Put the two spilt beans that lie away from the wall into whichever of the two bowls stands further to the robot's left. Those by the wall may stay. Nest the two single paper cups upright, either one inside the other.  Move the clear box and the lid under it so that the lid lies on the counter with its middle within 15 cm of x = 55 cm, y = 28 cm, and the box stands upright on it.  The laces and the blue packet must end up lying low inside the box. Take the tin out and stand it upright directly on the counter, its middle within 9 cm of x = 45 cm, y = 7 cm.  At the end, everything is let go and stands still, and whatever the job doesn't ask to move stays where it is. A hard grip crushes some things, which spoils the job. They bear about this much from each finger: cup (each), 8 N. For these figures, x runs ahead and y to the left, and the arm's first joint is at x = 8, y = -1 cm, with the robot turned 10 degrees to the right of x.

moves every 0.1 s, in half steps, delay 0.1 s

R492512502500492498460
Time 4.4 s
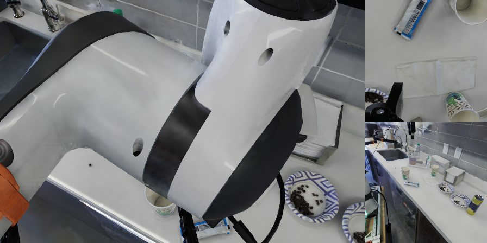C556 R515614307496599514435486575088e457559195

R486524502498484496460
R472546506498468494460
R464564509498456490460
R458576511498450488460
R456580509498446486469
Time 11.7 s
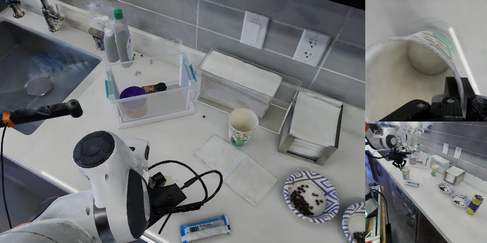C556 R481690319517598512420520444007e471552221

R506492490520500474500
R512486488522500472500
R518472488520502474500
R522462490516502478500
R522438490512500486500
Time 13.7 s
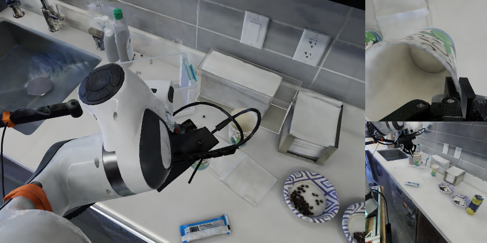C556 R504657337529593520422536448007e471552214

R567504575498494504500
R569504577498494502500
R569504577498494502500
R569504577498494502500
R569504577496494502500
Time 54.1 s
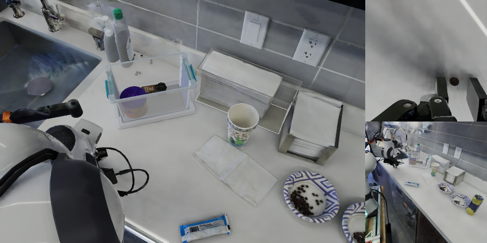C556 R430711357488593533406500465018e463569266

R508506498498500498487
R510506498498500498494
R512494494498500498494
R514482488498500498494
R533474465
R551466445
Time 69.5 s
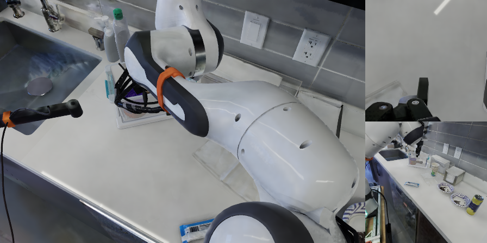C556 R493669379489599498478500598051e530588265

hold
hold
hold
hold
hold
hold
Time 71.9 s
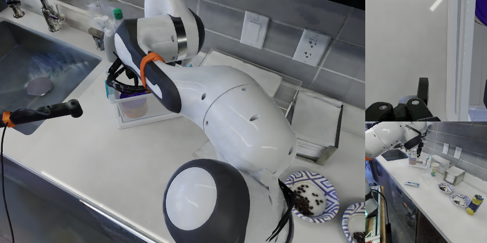C556 R487677396492600497479501598051e519599281

R492536508502496506500
R492530508502496506500
R494524508504496506500
R494518508504496504500
R494516508504496504500
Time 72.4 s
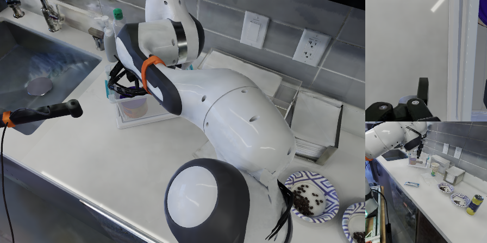C556 R487680396491600496479502598051e520601282

R494516506502496504500
R494516506502496504500
R496514506
R496512504
R498506502
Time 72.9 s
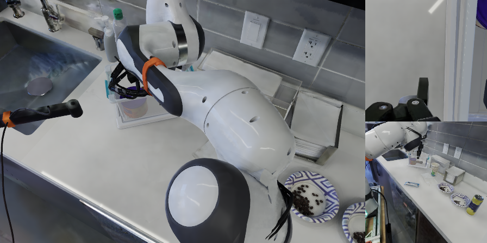C556 R486681397490599497478501598051e520601282

hold
hold
hold
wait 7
R500498500500500500460
R500498502500500500460
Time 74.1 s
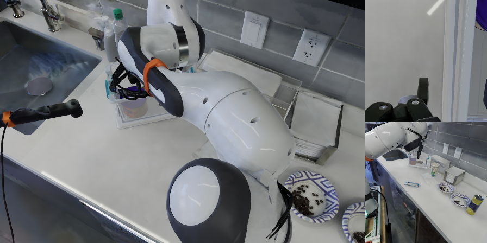C556 R486682397490599497478500597050e520602282

R498498502500500500460
R498498502500498500461
R498498500500498500470
R500500500500500500479
R502502498500500500489
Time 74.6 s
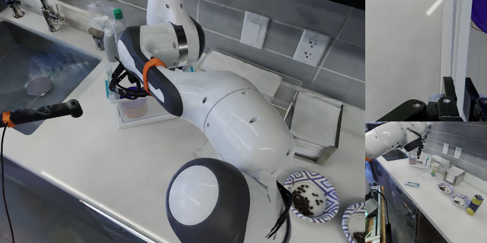C556 R486682397490599498477500597011e520602282

R502506498500500500490
R498506476500492500490
R493506456500482500490
R503506430500470500490
R512506408498462498490
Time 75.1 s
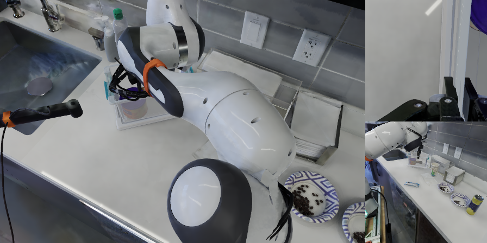C556 R486682397489599498473499596010e521602281

R532506401498460498490
R548506401498458498490
R560506407498460496490
R567506413500460496490
R547506433500472496490
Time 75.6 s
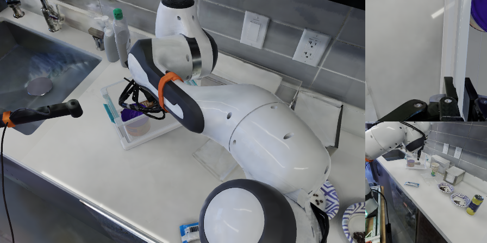C556 R492682384489599495451498587010e530598273

R543506439500474496490
R539504445500474496490
R539504447498474494490
R531504455498482494490
R529504456498484494490
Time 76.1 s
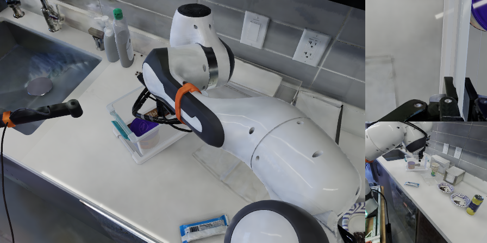C556 R500682378489599495438497578010e535597266

R527504458498484494490
R527504458498484494490
R527504458498486494490
R525504458498486494490
R525504460498486494490
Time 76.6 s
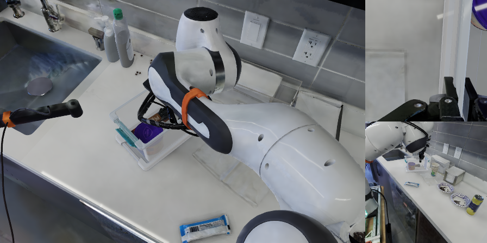C556 R503682374490599494432497573010e538596263

R523504460498486494490
R521504462496490494490
R517504466496492494490
R514504470496494494491
R512504472496496494491
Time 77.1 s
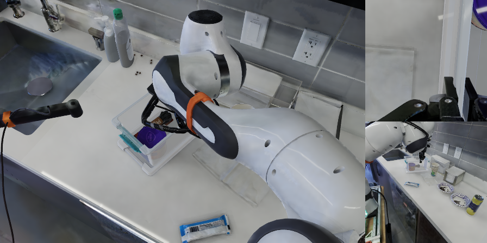C556 R505682372490599494428497569010e539595261

R512504474498496494491
R512504474498496494491
R510504476498498494490
R508504482498498494490
R506504488
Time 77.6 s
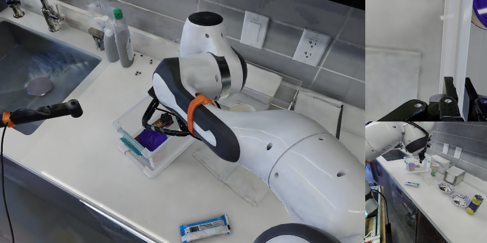C556 R506682370491599493427498568010e539595259

R502502494
R502502498
hold
hold
hold
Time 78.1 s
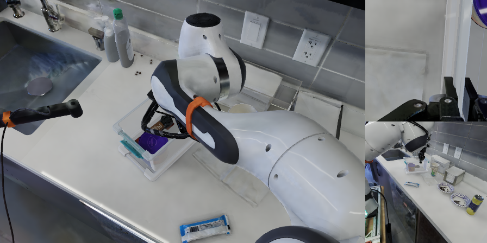C556 R507682369493599493426499568010e539593258

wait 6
R500502502500502500540
R500502502500502500540
R500480502500502500540
R492448510502502502540
R484432518502502504540
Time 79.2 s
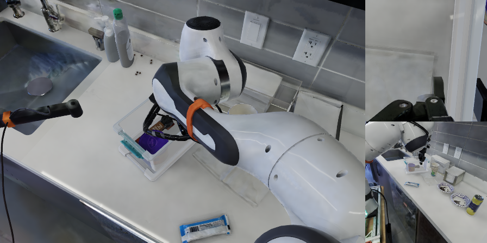C556 R508684367494599491426502568032e539593259

R478426522504502504540
R472436526504490506540
R466448527506478508535
R462460531506462508526
R463466533508452508517
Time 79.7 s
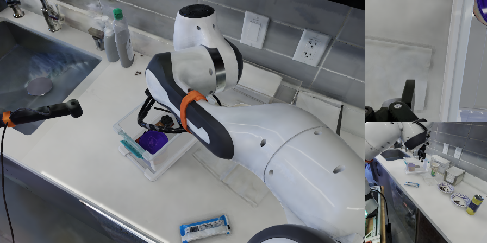C556 R507677369497600492422503563075e537591259

R463470539508448508509
R461472543508446506500
R457474547508444508500
R455476549510444508500
R453482549510444510500
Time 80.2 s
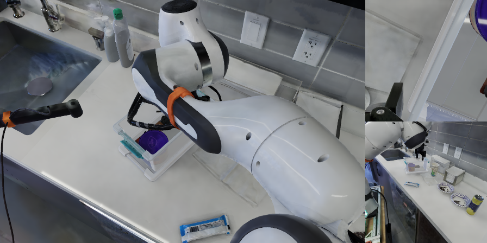C556 R502676372502600493406504535088e535591262

R453486549508444512500
R455492547508444512500
R457498547508444514500
R461506543508456514500
R465512541506468514500
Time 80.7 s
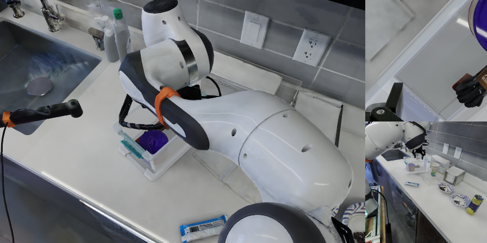C556 R497677376506600497400506501088e533593266

R469536537506480516500
R473558534506490516500
R475570534506494516500
R474558530506496516500
R472550528506498516500
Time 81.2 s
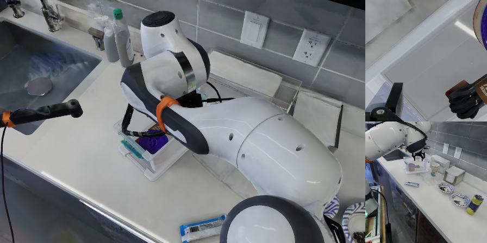C556 R496687378506600497401505491088e534598269

R472538526506498514500
R472532526508498512500
R472526526508498512500
R472522524508500512500
R472518524506500514500
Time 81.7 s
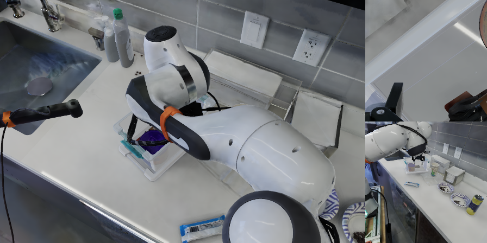C556 R496696378505600497401505489088e535603271

R472514522506500514500
R472512522506500512500
R472512524508500512500
R472512524508500512500
R472508524508502512500
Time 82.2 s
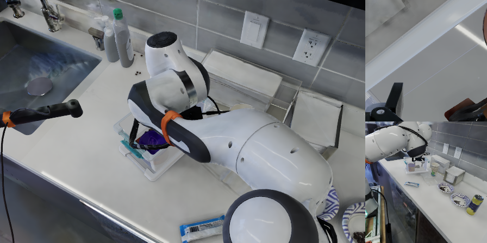C556 R496700378505600497401505489088e535605272

R470502522506502512500
R470498522506502512500
R470494522506502512500
R472494522506502512500
R472494522506502512500
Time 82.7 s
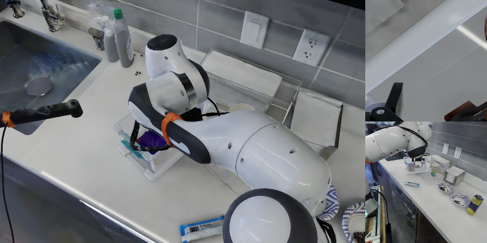C556 R496701379505600497401504489088e535605272

R476494518506502512500
R480494514504502510500
R488494510502502508500
R496496504
R500496502
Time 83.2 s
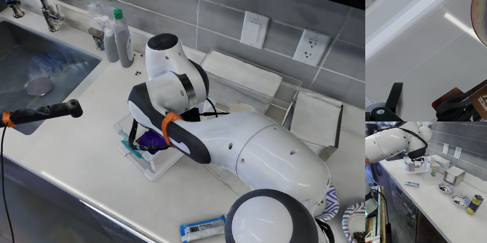C556 R493701381500600500401500489088e536607272

hold
R502498496
R502498494
R502498494
R500500494
R500500494
R500500494
R500500494
R500500494
R480500474498504498500
R461500457498510498500
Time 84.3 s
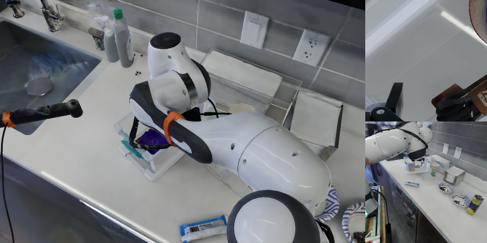C556 R492700381499600500401499490088e536608272

R453500447500512498500
R463498453500512496500
R477496460498510496500
R489494468496510494500
R494492470490510494500
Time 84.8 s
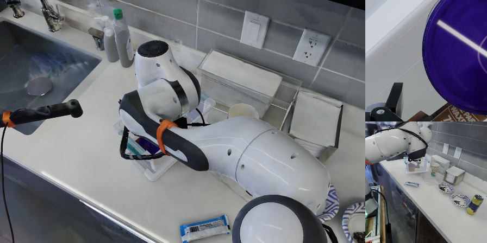C556 R484702374497600497400497495088e537607271

R498490470488508494500
R500488472486508492500
R500488476486506492500
R500488480488506490500
R500488486488506490500
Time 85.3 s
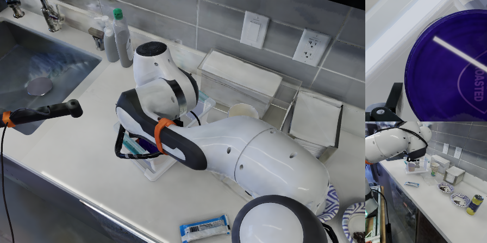C556 R482702368496599489400495499088e537606271

R502488488488506490500
R504488494490506492500
R504490500494504492500
R506490504496504492500
R506492506498504492500
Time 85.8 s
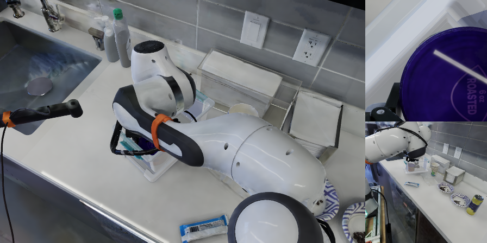C556 R481701364496599483400496501088e536606271

R506492508498504492500
R506492508498502492500
R506492508498502492500
R508492508500502492500
R508496506500502494500
